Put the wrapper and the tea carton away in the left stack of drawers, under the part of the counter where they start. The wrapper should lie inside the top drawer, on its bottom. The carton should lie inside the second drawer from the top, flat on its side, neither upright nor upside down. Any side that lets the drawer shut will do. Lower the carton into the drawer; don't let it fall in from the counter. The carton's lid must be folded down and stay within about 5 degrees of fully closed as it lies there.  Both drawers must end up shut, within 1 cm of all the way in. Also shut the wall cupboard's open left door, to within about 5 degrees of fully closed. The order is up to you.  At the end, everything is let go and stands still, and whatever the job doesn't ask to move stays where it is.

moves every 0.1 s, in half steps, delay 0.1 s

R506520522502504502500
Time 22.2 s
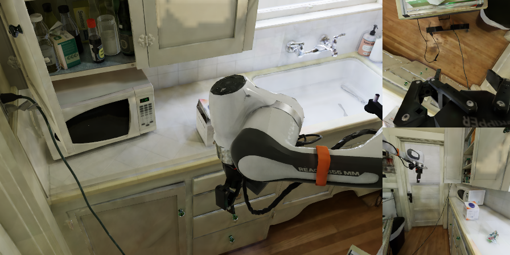C543 R532684374518598495431509428088e627613324

R511540543503506505500
R517560563505510505500
R519548553503508503500
R522550558505508503500
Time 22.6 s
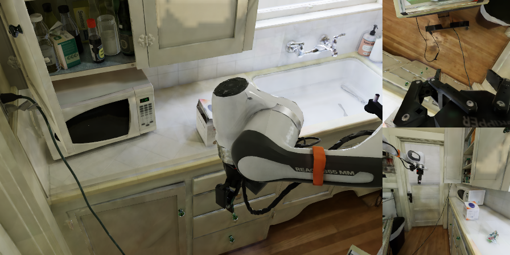C543 R533690379516599495428508431088e627613325

R521552564507506506500
R523560573508506508500
R521546556507504506500
R522548558505504505500
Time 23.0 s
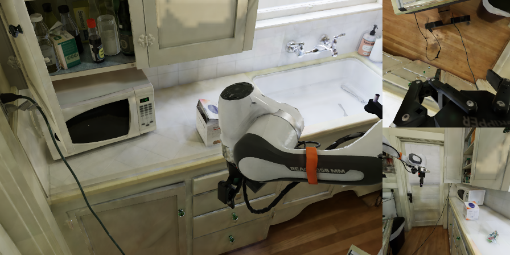C543 R535698387513599497424508435088e626613325

R521550562507504506500
R523560573507506506500
R520546558505504503500
R520550558505504503500
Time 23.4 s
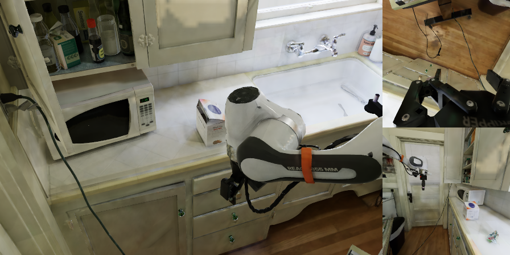C543 R538706395511599498421507439088e625613327

R519552563507504506500
R521560572507506506500
R520546558505504505500
R522548558505504503500
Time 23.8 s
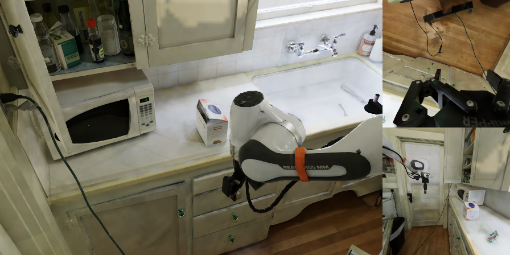C543 R540713403508600500418506443088e623612329

R521550564507504506500
R523558573509506506500
R521546556505504503500
R520550558505504503500
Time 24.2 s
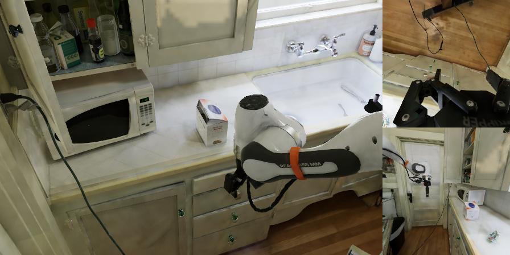C543 R542721411505600502416505447088e620612333

R519552562507504504500
R523560573507504506500
R520546558505502503500
R522550560505504503500
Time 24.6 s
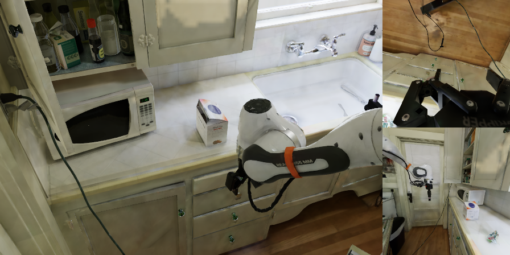C543 R544729419503600504413504450088e617612337

R521552564507504504500
R523560573507506506500
R521546556505504503500
R522550560505504503500
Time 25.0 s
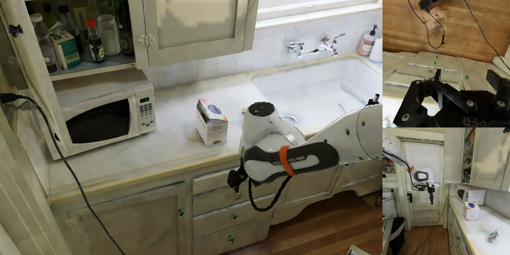C543 R547736427501600506411503454088e613613343

R519552563507504504500
R521558572507506506500
R518544557505504503500
R519548562505504503500
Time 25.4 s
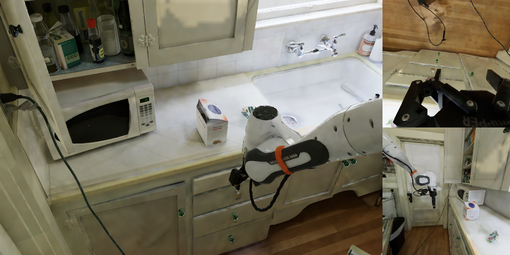C543 R549744434499600508409502458088e609614350

R514552567507504504500
R514558577507504506500
R511546562505502503500
R511552564505502503500
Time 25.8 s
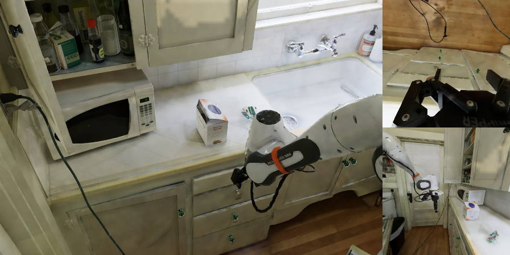C543 R552752442497599511408502461088e605616357

R508556567507504506500
R509564573508504508500
R510550559507502506500
R509556561507502504491
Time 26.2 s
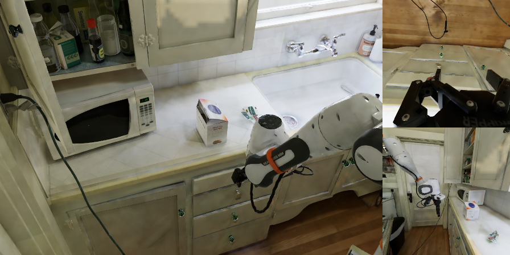C543 R553760449495599514407501464088e600620365

R507560563509502504491
R505568571511502505493
R506554557509500504500
R506560559509500504494
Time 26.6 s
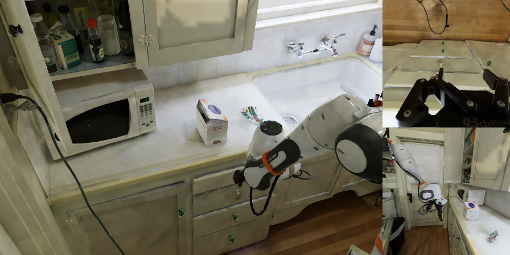C543 R555769456494598519406500466079e596625373

R503564562511500505494
R502568564513500505495
R499558553511500505500
R498554549509500504493
